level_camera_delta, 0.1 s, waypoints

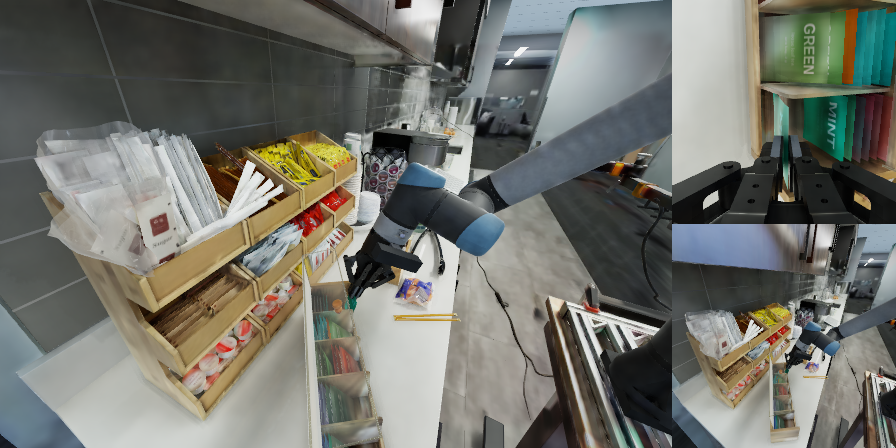R 54 402 431, -39 92 -6, -91 -39 -12, 4. Camera 504, 1 47 88, 100 -2 0

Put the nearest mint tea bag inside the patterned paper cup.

R523474505501500496496
